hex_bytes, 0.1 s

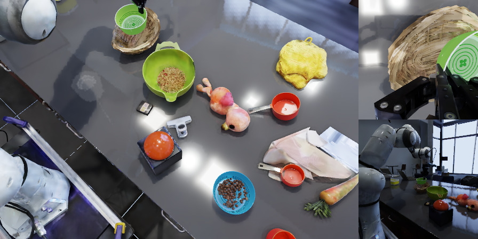R -146 580 754, -10 99 -10, -63 -14 -76, 3. Camera 723, -1 89 45, 100 1 0

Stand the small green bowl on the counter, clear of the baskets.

82686D79A7F17FD840FF1
